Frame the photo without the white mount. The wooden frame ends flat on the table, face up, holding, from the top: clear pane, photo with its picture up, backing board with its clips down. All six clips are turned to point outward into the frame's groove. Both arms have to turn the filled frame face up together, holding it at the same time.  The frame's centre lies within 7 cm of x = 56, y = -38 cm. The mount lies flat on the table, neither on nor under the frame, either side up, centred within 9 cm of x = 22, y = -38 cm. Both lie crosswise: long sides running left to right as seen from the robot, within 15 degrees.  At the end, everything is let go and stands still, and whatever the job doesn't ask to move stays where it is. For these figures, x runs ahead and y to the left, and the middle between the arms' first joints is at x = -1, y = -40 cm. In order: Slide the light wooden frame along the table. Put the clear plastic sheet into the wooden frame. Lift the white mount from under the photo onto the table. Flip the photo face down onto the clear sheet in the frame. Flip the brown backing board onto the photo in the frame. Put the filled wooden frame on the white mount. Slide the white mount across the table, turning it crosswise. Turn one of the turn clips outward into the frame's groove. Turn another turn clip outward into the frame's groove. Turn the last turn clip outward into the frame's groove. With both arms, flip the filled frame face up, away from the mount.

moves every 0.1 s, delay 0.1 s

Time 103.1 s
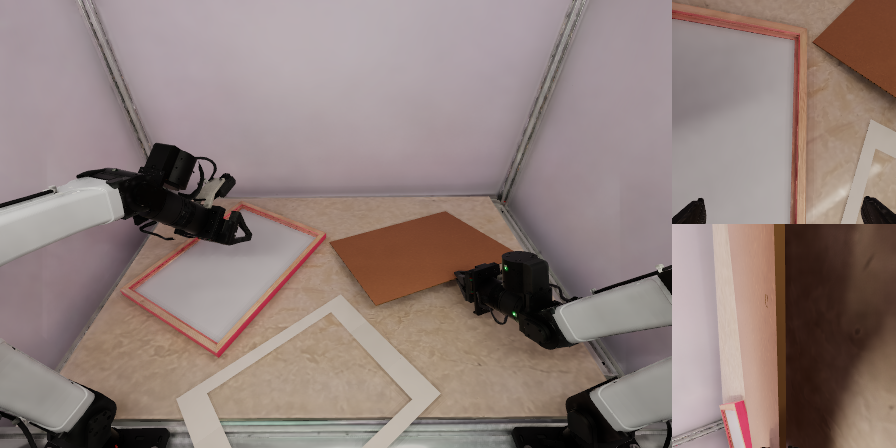C540 R569643378470545584516589458005 L438615379544577547587475458088

R483426516518496508500 L444462438509502481500
R483424516518496508500 L447465437511503482500
R483419517519496508500 L453469444512501484500
R482408520523496509500 L460472451513501486500
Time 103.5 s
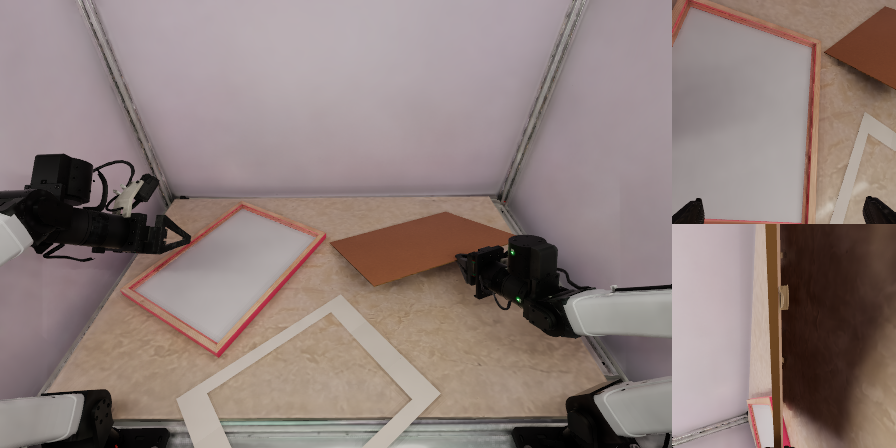C540 R567632380469540586514592462003 L410605362547565559588466467089

R481395523527496511498 L471478465512500490500
R480383524531496513498 L478482476510498493500
R481382523533496513498 L495483485509501495500
R482385520532496513498 L506482490509504496500
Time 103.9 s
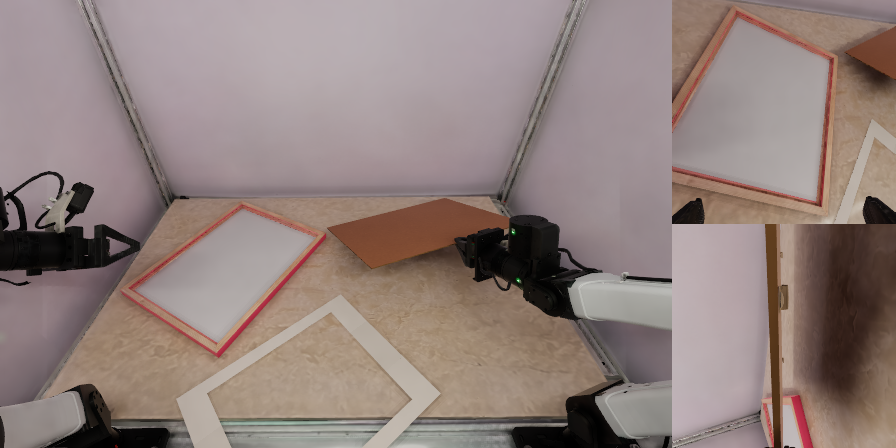C540 R565619386468534588511594468003 L397603355544560566589463474089

R483394515531496512498 L513482494509506496500
R484401512529496511498 L512482495508505496500
R486411509527496510498 L511482496508504497500
R487417507526496510498 L510482497508503497500
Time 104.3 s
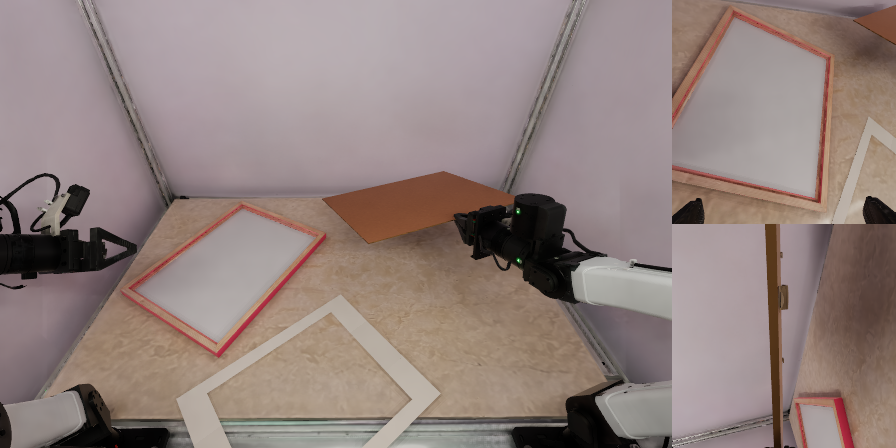C540 R564609389467526590509596475003 L398603354547560566588462472089

R488424505524496509498 L509483497508503497500
R489429503523496509498 L507485498507502498500
R489431503523496509498 L504490499504501499500
R489431503523496509498 L502495501
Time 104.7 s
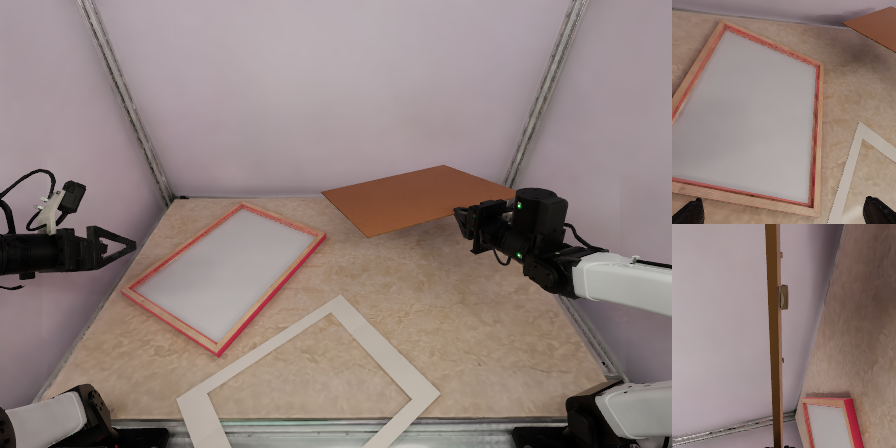C540 R564607390466525591508597476003 L400600353549555568587462468089

R489430503524496509498 L500498501
R489430503524496509498
R489433503523496509498
R491440501521497508498
